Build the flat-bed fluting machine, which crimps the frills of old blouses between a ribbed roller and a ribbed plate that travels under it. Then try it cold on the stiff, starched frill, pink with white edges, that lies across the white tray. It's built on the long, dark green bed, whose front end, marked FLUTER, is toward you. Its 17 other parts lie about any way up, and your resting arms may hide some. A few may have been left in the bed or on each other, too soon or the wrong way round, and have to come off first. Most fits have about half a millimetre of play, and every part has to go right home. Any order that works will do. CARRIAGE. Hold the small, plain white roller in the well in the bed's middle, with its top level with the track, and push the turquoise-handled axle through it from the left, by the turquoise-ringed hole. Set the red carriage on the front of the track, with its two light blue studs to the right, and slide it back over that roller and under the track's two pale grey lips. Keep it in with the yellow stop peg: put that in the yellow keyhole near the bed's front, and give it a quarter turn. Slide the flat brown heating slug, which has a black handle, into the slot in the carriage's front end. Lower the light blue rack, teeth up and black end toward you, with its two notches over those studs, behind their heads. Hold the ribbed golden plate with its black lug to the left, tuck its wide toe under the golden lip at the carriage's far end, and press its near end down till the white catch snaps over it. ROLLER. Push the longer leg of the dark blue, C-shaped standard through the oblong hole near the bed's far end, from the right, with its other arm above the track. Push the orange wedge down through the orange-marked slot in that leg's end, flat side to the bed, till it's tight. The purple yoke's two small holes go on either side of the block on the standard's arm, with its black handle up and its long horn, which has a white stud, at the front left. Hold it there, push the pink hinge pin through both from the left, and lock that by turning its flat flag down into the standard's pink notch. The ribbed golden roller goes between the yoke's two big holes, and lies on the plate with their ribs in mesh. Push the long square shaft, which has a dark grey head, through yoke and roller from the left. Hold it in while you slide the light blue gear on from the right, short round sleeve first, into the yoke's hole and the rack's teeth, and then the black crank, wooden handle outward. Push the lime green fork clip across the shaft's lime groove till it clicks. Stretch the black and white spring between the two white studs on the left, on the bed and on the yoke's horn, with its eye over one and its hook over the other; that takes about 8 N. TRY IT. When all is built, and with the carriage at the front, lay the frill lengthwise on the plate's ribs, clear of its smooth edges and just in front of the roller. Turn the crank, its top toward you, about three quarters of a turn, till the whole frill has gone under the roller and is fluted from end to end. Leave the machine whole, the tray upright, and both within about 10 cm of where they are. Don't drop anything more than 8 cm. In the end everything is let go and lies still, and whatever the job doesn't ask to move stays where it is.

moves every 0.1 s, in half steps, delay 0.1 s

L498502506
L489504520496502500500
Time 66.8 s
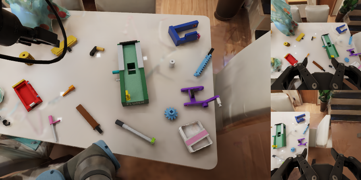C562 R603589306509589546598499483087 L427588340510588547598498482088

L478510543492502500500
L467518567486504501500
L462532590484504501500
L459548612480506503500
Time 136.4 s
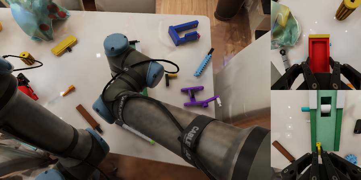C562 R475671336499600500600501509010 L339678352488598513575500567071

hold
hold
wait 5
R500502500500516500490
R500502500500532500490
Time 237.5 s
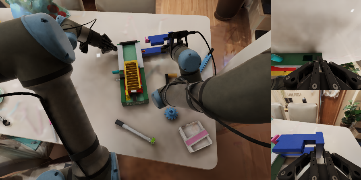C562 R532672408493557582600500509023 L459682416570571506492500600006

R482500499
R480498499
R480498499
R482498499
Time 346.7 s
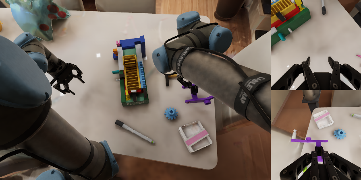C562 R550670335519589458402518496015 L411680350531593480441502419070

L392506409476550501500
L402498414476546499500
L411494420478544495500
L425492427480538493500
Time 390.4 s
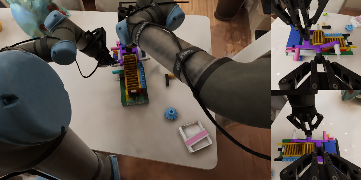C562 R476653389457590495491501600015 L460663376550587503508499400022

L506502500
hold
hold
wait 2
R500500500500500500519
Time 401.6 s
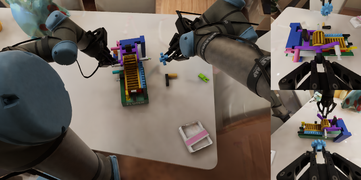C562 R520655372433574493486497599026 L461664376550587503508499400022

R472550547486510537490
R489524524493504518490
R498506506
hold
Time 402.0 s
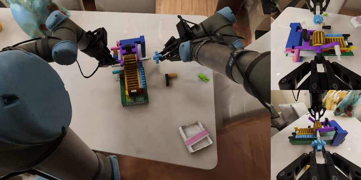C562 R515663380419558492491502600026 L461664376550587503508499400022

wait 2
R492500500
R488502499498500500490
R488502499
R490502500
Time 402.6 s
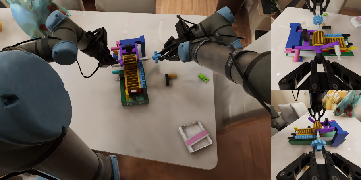C562 R514663380419558492491502600026 L461664376550587503508499400022

R486502499
R486502499
R488504499
R490504500
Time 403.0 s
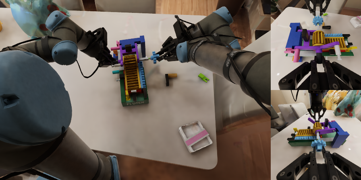C562 R512663380419558492491502600026 L461664376550587503508499400022

R488504499
R490502498
R490504498
R492504498
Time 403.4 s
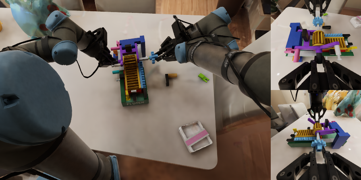C562 R510663380419558492491502600026 L461664376550587503508499400022

R492502500
R494504498
R494504500
R494504500
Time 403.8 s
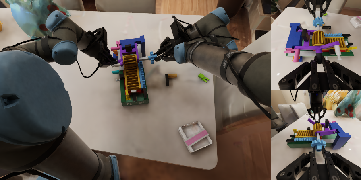C562 R509663380419558492491502600026 L461664376550587503508499400022

R496504500
R496502500
R494504500
R494504498
R492502500
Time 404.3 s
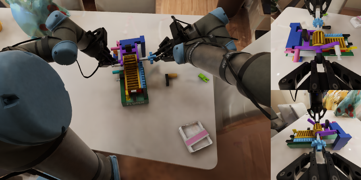C562 R508663380419558492491502600026 L461664376550587503508499400022

R494502498
R494502500
R494502500
R496502500
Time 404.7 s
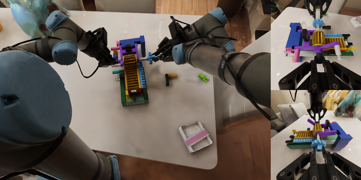C562 R507663379419558492491502600026 L461664376550587503508499400022

R496502500
hold
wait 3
R490502500
R482502497
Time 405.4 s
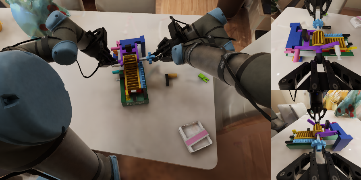C562 R507663379419558492491502600026 L461664376550587503508499400022

R484502497
R486502497
R486502497
R482502497
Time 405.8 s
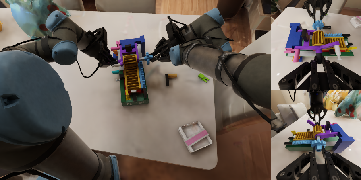C562 R504663379419558492491502600026 L461664376550587503508499400022

R484502497
R486502497
R488502497
R488502497
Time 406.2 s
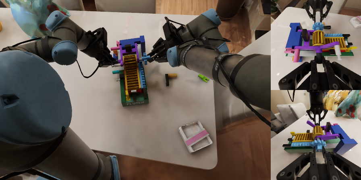C562 R501663379419558492491502600026 L461664376550587503508499400022

R490502498
R490502498
R492502498
R490502498
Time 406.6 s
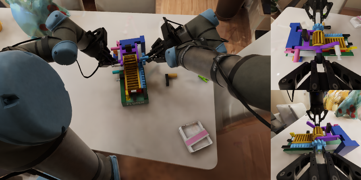C562 R499663379419558492491502600026 L461664376550587503508499400022

R492502498
R492502498
R496502500
R496502500
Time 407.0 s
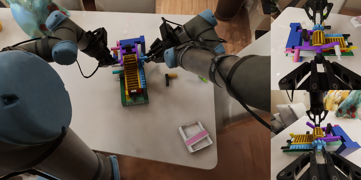C562 R498663379419558492491502600026 L461664376550587503508499400022

R496502500
R494502498
R494502498
R494502498
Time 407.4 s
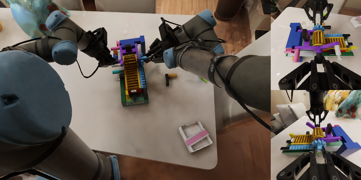C562 R497663379419558492491502600026 L461664376550587503508499400022

R494502498
R494502498
R494502500
R494502500
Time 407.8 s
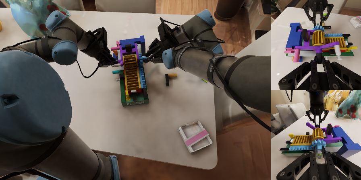C562 R496663378419558492491502600026 L461664376550587503508499400022

R496502500
hold
hold
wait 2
R498500498500498500514
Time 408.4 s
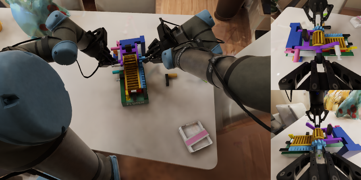C562 R495663378419558492491502600026 L461664376550587503508499400022

R498500498500498500510
R500500498500498502510
hold
R512492503
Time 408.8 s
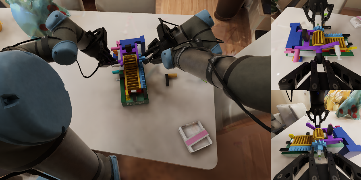C562 R495664378419558491490502600037 L461664376550587503508499400022

R520486503
R526480503
R526476503
R528476503
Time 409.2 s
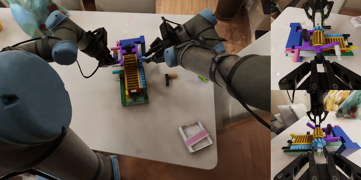C562 R498662379419558491491503600036 L461664376550587503508499400022

R528474503
R518480503
R506488502
R500494502
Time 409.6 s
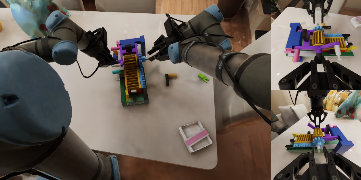C562 R502659379419558491491503600036 L461664376550587503508499400022

R500494500
R500496500
R500496500
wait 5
R504500500502498498500
R514502503506492494500
R526504503513484489500
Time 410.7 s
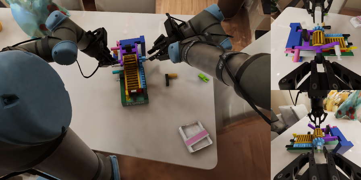C562 R502659379419558490490502599036 L461664376550587503508499400022

R538506502517476485500
R546504494519470483500
R553500488519466483500
R551496484517464485500
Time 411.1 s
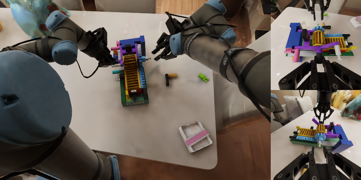C562 R509659379427566485474494596036 L461664376550587503508499400022

R543496486513470489500
R529496489506480492500
R514498495502492496500
R504500498
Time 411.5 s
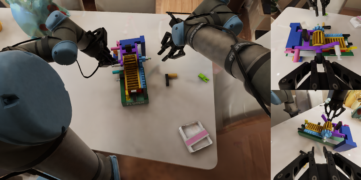C562 R516659376434572478459490590036 L461664376550587503508499400022

hold
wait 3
R500506496504496498500
R501520486512484493500
R499538472525466483500
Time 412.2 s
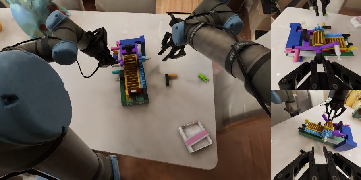C562 R516659376436573478456489589036 L461664376550587503508499400022

R502554462533450473500
R506562456541436468500
R514562459544428464500
R520556461544420462500
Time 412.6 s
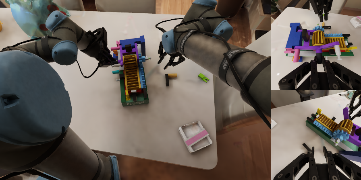C562 R517669369456587477429482568036 L461664376550587503508499400022

R525546469540420460500
R527534477536424462500
R525522485529434467500
R518510491521448473500
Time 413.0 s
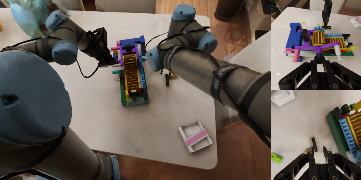C562 R522677364488598487403491522036 L461664376550587503508499400022

R512504495511466482500
R504500498504484492500
hold
hold
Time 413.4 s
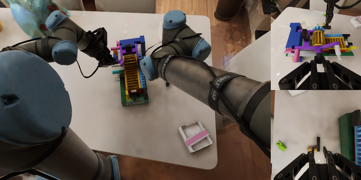C562 R524678363500600493400500502036 L461664376550587503508499400022

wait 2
R500512500
R500524498500502500500
R500528498
R500532496
R500532498
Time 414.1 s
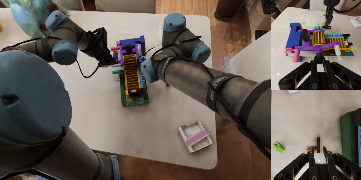C562 R524681363500600493400500503036 L461664376550587503508499400022

R500526498
R500522498
R500522498
R500526498
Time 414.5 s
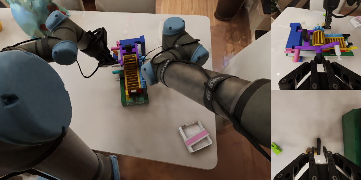C562 R524684363500600493400500503036 L461664376550587503508499400022

R500518498
R500510498
R500504498500500500464
R500504500500500500464
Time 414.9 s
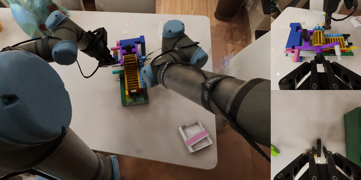C562 R524687363500600493400500503035 L461664376550587503508499400022

R500504500500500500466
R500502500500500500483
R500502500500500500486
R500502500500500500486
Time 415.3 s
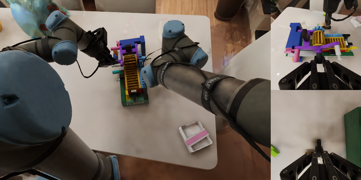C562 R524687363499600493400500503014 L461664376550587503508499400022

R500502500500500500486
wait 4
R500490498
R500478498
R500466498
R498460502
R500460502
R500464502
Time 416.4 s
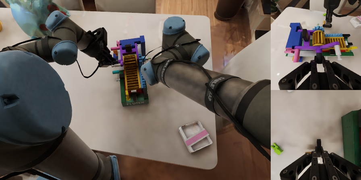C562 R524682362500600493400500503014 L461664376550587503508499400022

R500476502
R500488502
R500494502
R500494502
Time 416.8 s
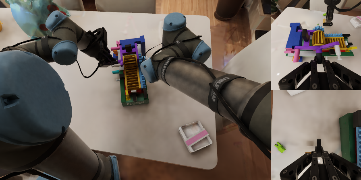C562 R524679362500600493400500503014 L461664376550587503508499400022

R500496502
hold
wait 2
R493488520
R481466563500498500490
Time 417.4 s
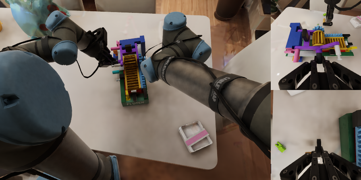C562 R524679362500600493400500503014 L461664376550587503508499400022

R469446601502496500490
R474454591
R488476548
R499498512
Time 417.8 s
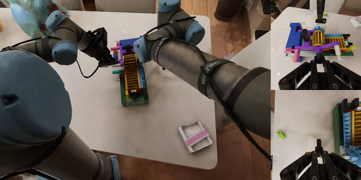C562 R519670377499600495400499501014 L461664376550587503508499400022

R502504500
R500504500
R500504500
R500504500
hold
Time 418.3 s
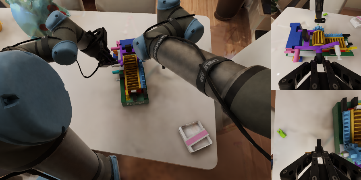C562 R519670378499600494400499501014 L461664376550587503508499400022

hold
R479486519502492498490
R438460551508484498490
R419450564510480498490
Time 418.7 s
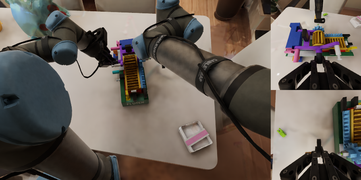C562 R517668380500600495400500499014 L461664376550587503508499400022

R444468542506488500490
R483492513
hold
hold
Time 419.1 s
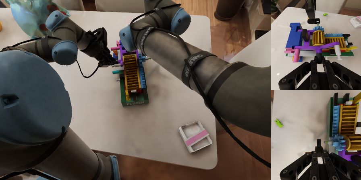C562 R509663386501600499400501492014 L461664376550587503508499400022

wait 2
R494500500
R488502499
R482502497
R480502497
R480500497
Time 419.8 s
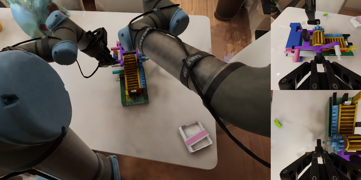C562 R507664386501600498400500492014 L461664376550587503508499400022

R482500499
R488500499
R490500500
R490500498
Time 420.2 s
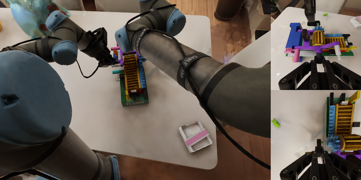C562 R505664386501600499400500492014 L461664376550587503508499400022

R486500497
R488500497
R488500499
R490500500
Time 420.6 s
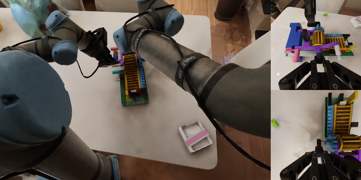C562 R503663386501600499400500492014 L461664376550587503508499400022

R490500500
R492500498
R492500498
R492500500
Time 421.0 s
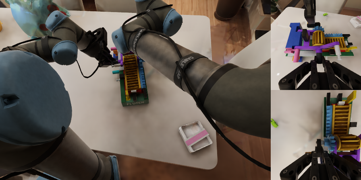C562 R502663386501600499400500492014 L461664376550587503508499400022

R492500500
R492500500
R492500498
R492500500
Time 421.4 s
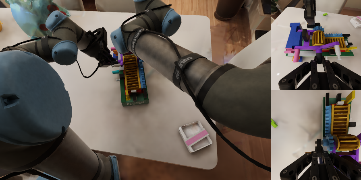C562 R500663386501600498400500492014 L461664376550587503508499400022

R494500500
R494500500
R492500498
R492500500
